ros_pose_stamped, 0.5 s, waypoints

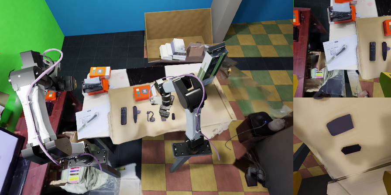R 275 -192 147, -7 -11 -99, 92 -38 -3, 92. L 269 330 511, 48 3 -88, 2 -100 -2, 93. Camera -195 -36 1136, 50 -3 -86, -9 -100 -2
right_pose: {position: {x: 0.2755, y: -0.1924, z: 0.1465}, orientation: {x: 0.829, y: 0.556, z: -0.062, w: 0.026}}
right_gripper: {position: 0.0921}
left_pose: {position: {x: 0.2687, y: 0.3299, z: 0.5113}, orientation: {x: -0.968, y: -0.008, z: -0.249, w: 0.012}}
left_gripper: {position: 0.0930}

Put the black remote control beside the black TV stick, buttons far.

right_pose: {position: {x: 0.2740, y: -0.2528, z: 0.1661}, orientation: {x: 0.924, y: 0.381, z: -0.023, w: 0.003}}
right_gripper: {position: 0.0930}
left_pose: {position: {x: 0.2686, y: 0.3298, z: 0.5115}, orientation: {x: -0.968, y: -0.008, z: -0.249, w: 0.011}}
